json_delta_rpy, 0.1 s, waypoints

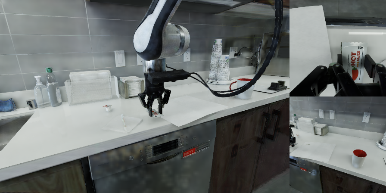R 505 167 41, -1 -1 -100, -5 100 -1, 42. Camera 9 390 270, 90 -32 -28, -35 -94 -4

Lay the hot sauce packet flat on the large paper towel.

{"arm": {"position": {"x": 9.4, "y": -56.9, "z": 3.7}, "rotation": {"roll": 0.6, "pitch": -0.2, "yaw": 12.0}, "grip": 0.36}}
